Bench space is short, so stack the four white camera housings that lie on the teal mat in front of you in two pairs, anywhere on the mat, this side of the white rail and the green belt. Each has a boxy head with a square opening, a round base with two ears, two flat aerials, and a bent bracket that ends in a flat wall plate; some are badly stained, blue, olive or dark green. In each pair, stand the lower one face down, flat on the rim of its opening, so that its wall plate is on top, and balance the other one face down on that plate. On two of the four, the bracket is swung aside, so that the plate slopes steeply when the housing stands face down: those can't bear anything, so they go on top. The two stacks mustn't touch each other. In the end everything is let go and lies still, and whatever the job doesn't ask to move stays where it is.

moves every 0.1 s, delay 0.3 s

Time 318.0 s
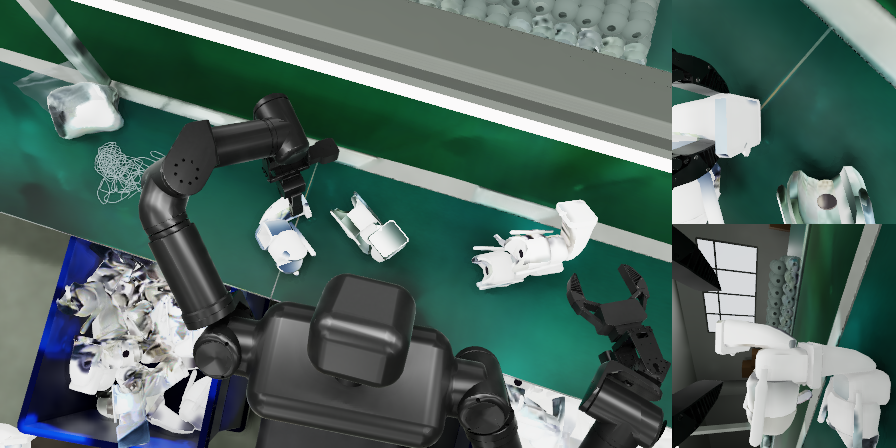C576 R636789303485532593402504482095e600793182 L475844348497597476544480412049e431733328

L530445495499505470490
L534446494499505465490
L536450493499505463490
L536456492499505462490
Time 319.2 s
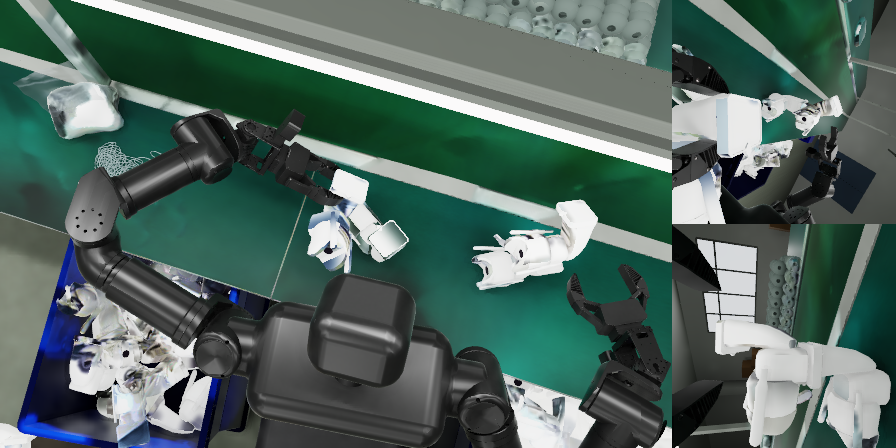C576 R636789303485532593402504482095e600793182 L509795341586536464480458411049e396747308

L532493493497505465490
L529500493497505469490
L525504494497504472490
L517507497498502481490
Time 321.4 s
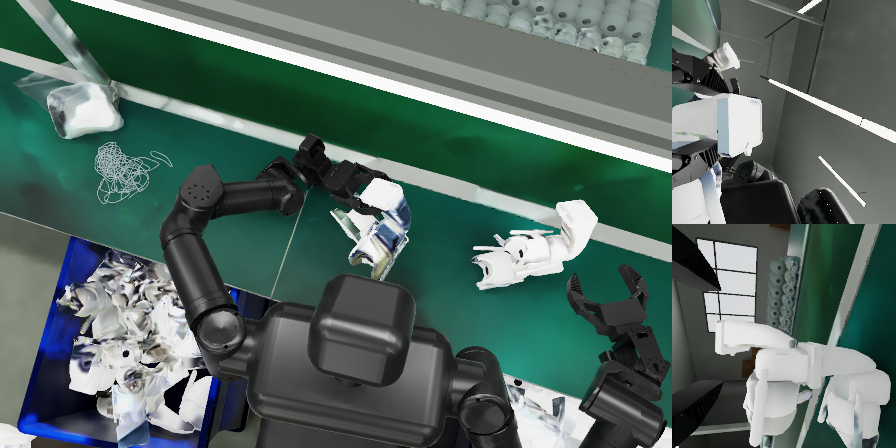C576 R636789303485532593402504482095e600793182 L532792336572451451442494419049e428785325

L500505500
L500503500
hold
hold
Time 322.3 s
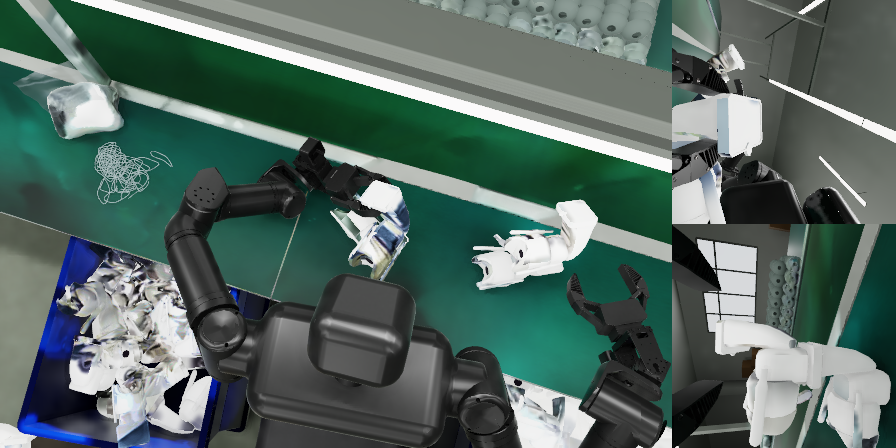C576 R636789303485532593402504482095e600793182 L532796336572451452442494419050e430788325

L500501500500500500511
hold
hold
hold
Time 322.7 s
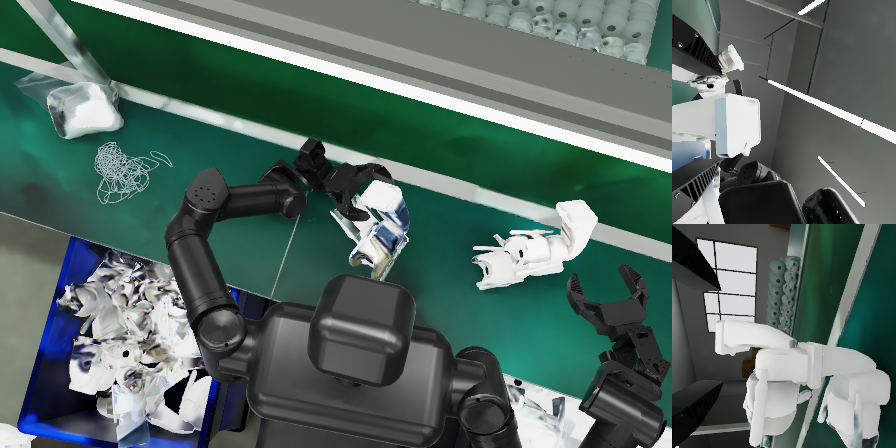C576 R636789303485532593402504482095e600793182 L532796336572450452442494419092e430788325

hold
L494503504
L487506508501500501500
L476508516
L468507522
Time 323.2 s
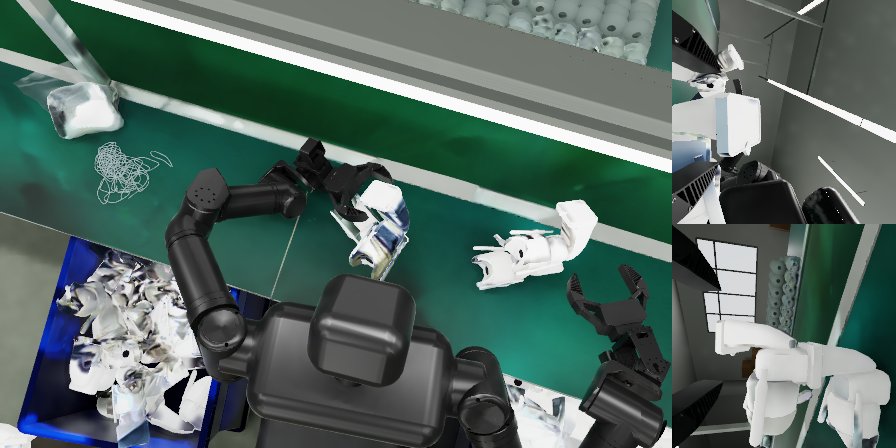C576 R636789303485532593402504482095e600793182 L532796336572450452442494419094e430788325

L465500525
L465493525
L470487522
L475485518
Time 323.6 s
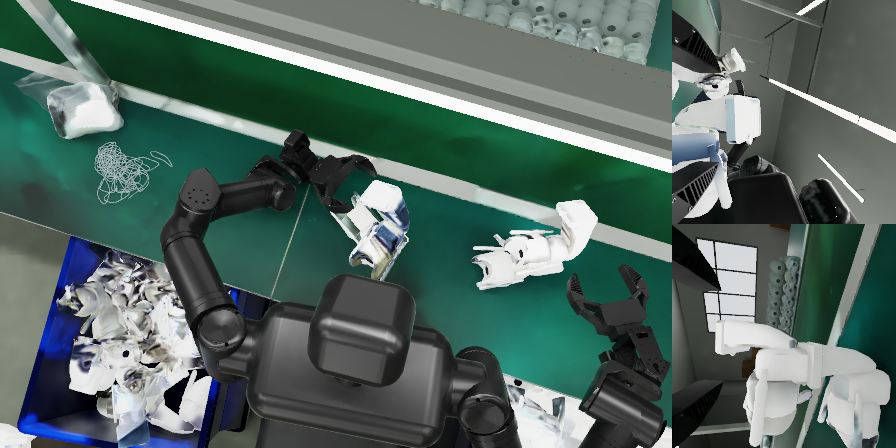C576 R636789303485532593402504482095e600793182 L522798342572451451441495419094e426788323

L483487512
L489491509e492500496
L495496504e496503496
L497499502
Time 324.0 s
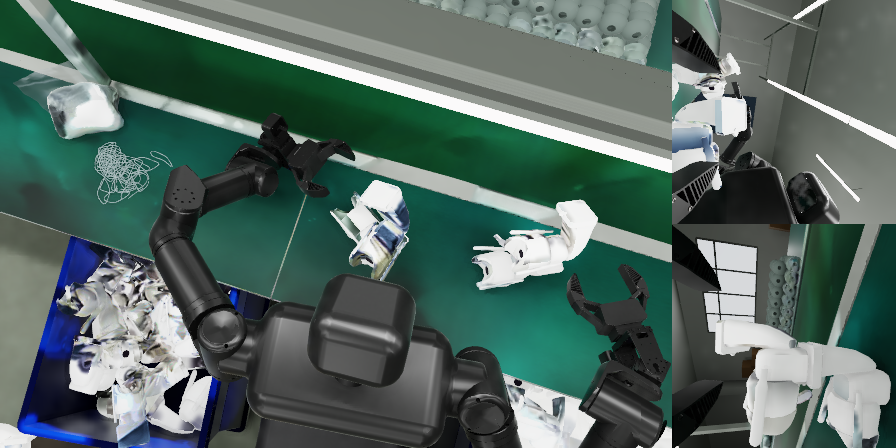C576 R636789303485532593402504482095e600793182 L510794350572451451442494419094e421784323

hold
hold
hold
hold
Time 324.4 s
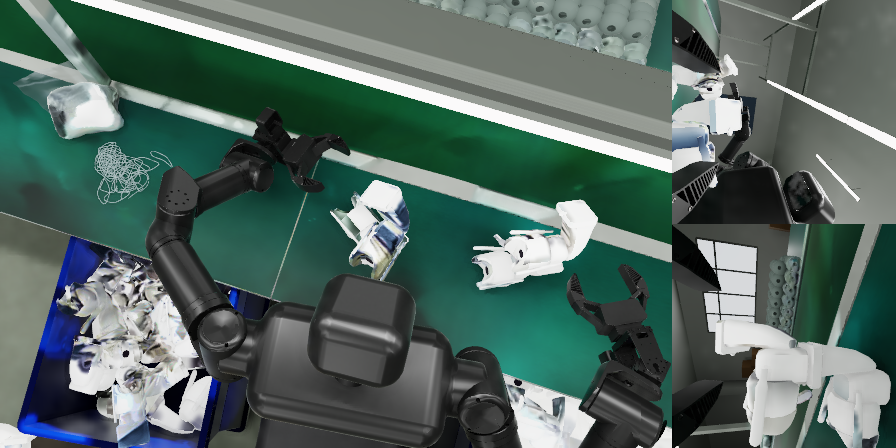C576 R636789303485532593402504482095e600793182 L508792352572451451442495419094e420784322

hold
hold
hold
hold
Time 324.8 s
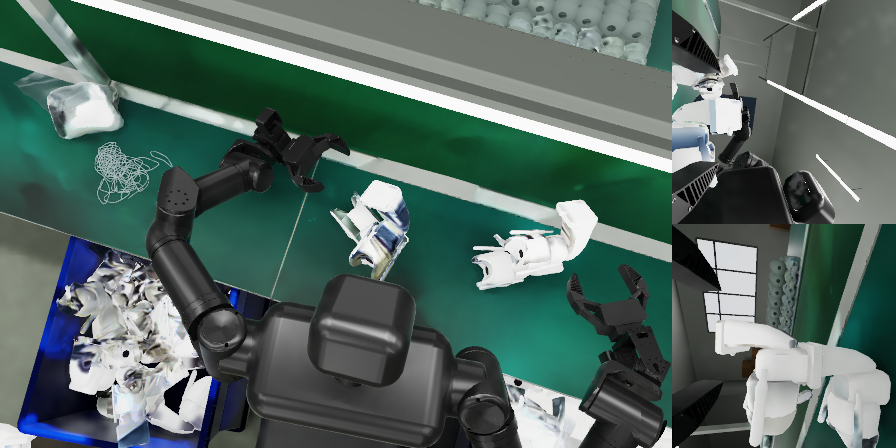C576 R636789303485532593402504482095e600793182 L508792352572451451442495419094e420784322

hold
hold
hold
hold
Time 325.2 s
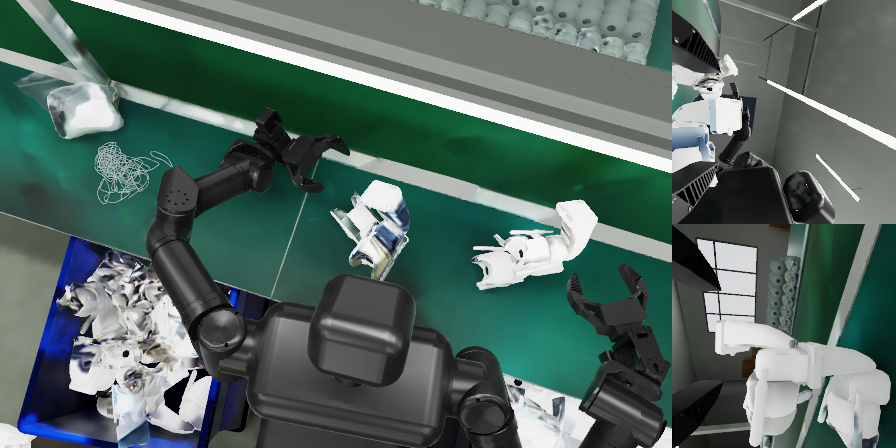C576 R636789303485532593402504482095e600793182 L508792352572451451442495419094e420784322

hold
hold
hold
hold
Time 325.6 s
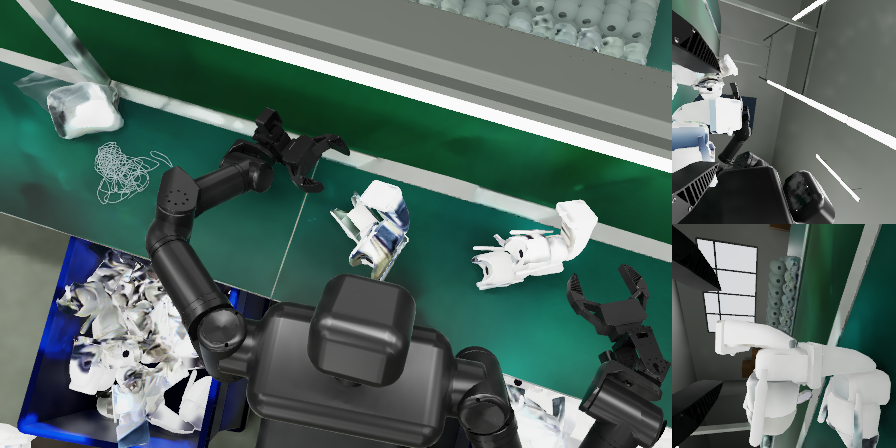C576 R636789303485532593402504482095e600793182 L508792352572451451442495419094e420784322

done
